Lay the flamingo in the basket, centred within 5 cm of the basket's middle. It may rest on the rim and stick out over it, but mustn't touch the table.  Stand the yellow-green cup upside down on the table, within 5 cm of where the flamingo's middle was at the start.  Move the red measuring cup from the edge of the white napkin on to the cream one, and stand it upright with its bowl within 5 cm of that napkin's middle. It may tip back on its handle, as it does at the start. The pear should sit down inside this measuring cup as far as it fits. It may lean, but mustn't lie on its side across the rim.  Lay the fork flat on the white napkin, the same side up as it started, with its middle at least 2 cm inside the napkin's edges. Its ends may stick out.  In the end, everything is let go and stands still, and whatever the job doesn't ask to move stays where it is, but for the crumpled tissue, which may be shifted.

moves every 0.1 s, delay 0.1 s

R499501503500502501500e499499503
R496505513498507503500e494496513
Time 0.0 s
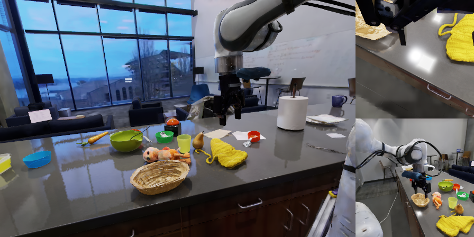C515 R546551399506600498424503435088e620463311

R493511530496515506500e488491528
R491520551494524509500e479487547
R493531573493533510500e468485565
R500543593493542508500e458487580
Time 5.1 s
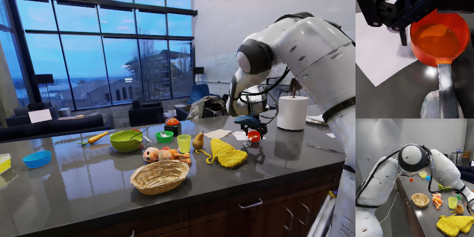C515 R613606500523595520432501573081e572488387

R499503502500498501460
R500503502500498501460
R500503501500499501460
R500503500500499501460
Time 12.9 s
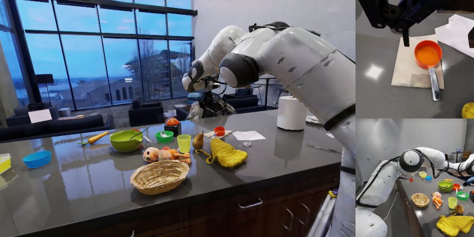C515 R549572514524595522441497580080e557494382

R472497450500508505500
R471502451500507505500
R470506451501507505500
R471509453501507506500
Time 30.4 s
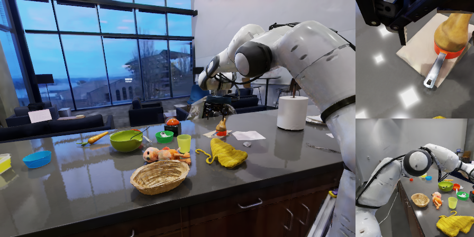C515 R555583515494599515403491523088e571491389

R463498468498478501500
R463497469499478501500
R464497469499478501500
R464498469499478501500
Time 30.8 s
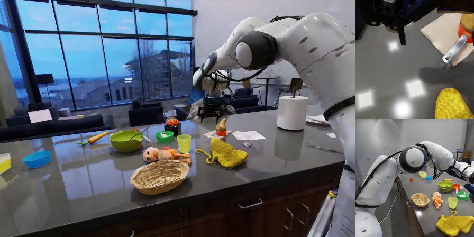C515 R543583505491599510400491501088e570487385

R464498470498478501500
R464498470498478500500
R465497471499478500500
R465497472499479500500
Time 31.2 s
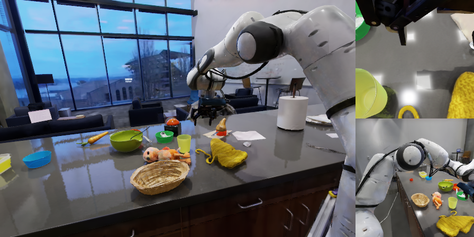C515 R532584495488599505403490479088e569484381

R465497472499479501500
R465497472499479501500
R465497473499478501500
R465497474499478500500
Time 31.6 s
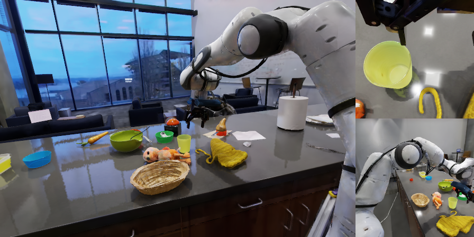C515 R520584485487599499410488458088e568482378

R465497475499479500500
R465498475499479500500
R465498476499479500500
R465498477499479500500
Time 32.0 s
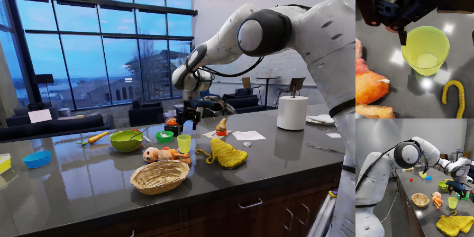C515 R509584474487599493422486439088e566481376

R464497478499479501500
R463496480499479501500
R462496481499479501500
R462496483500479500500
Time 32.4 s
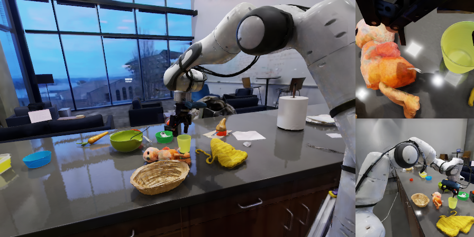C515 R498584463489598487438483423088e564481374

R461498484500479500500
R462499487500480500500
R465501491500483500500
R470503497500486500500
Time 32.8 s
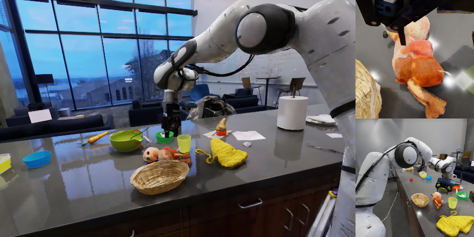C515 R487582451492598482459480411088e562482372

R479504505501491500500
R482505508501493500500
R483504509501493500500
R483504509501494500500
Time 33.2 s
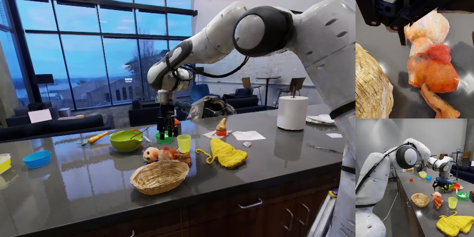C515 R483583448494598480467479408088e560483372

R483503509502495500500
R483504510502496500500
R484504510502496500500
R485503510501496500500
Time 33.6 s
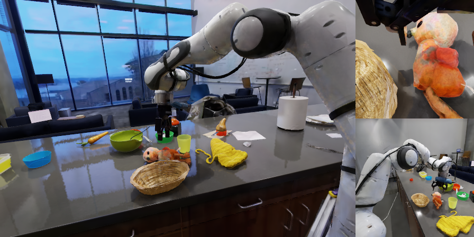C515 R480583446495598479473478406088e559484372

R485503510501496500500
R487503512502497500500
R489504514
R491504515
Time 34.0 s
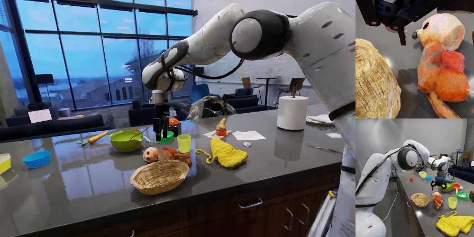C515 R478583444496597478477478405088e558485372

R492504515
R492503515
R493502514
R494500513
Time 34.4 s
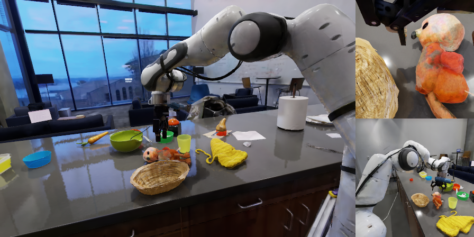C515 R478584445496598479478479405088e557486373

R495498510
R497496505
R498496501
R500497498
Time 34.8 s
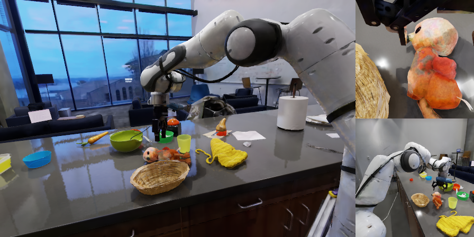C515 R476584449496598480477480405088e556488374

R501498497
R501499497
R502500497
R502500498
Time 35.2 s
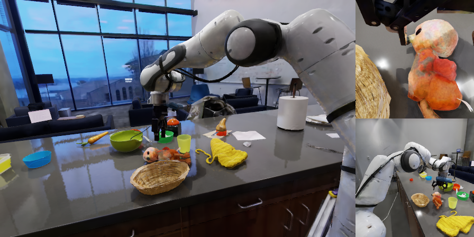C515 R476584448495598480477480405088e556488375

R502500498
R502500498
R502500498
R502500498
R502500498
R502499498
R501499498
R501499499
R501498499
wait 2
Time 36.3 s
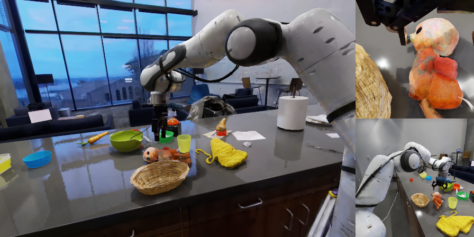C515 R476584448496598480477479405088e556488374

hold
hold
hold
hold
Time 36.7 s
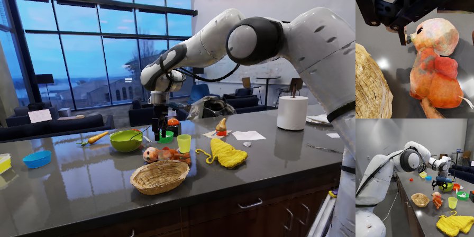C515 R476583448496598480477479405088e556487374

R497513499500501501500
R495525497
R494535495
R493539495
R492537497
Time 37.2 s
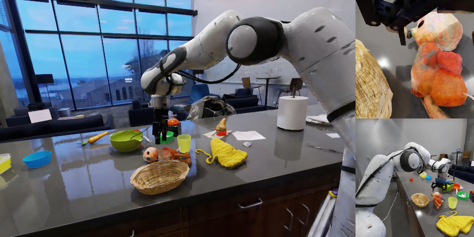C515 R477588446496598479476479405088e556488374

R491533499
R491527500
R491523501
R491519501
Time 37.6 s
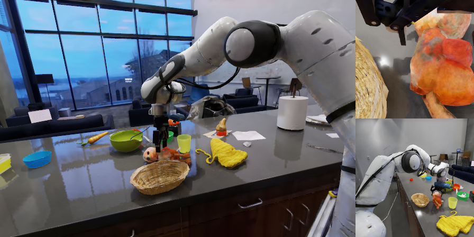C515 R477597444497598479476479405088e555489375

R491517501
R490515501
R490515502
R490515502
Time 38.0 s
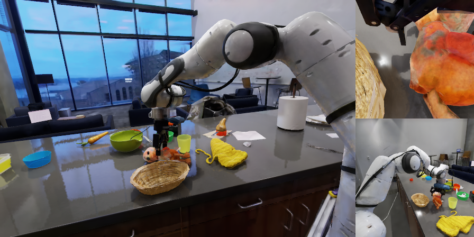C515 R477600443497598480476479405088e554490375

R491515502
R491513503
R491510503
R491508504500501502460
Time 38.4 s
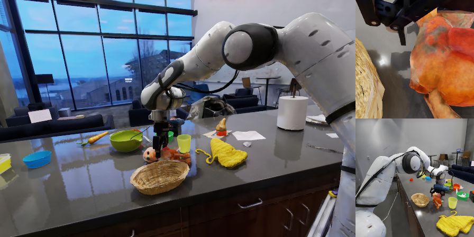C515 R477602443497598480476479405088e554490375

R491507504500501502460
R491507504500501502460
R491507504500501502460
R492506504500500502460
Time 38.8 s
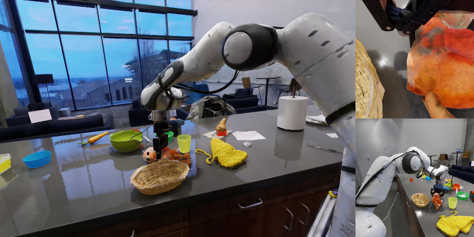C515 R476603443496598479475479405061e554491375

R495505505501500501460
R497503506501499500460
R499502506501499500463
R499501505501499500463
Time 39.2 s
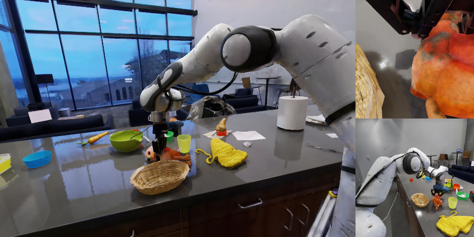C515 R475604443495598479475479406037e553492375

R500501503500499500463
hold
hold
hold
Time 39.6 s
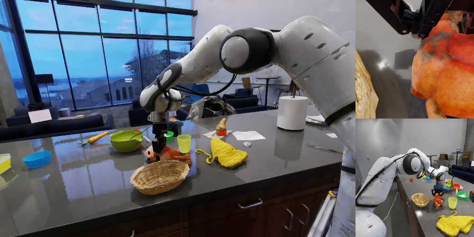C515 R474604444495598480475479405037e552492376

hold
R501500498
R501500498
R501500498
R501500498
R501500498
R501500498
R501500498
R501500498
R501500498
R501500498
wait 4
R501488497
R502475495
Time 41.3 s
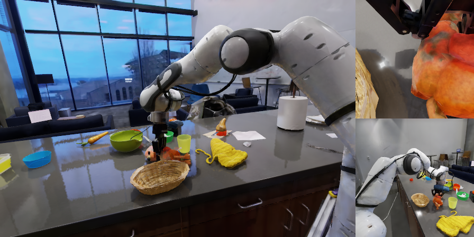C515 R474604444495598479476479405036e552492375

R503457488500499500490
R503440482501497499490
R504439471501493498490
R507446462502489497490
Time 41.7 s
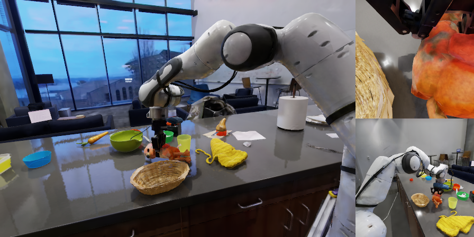C515 R474597440496597477478477405036e553490374

R509458457502486496490
R512471453502484495490
R514478451502483494490
R514480451501483494490
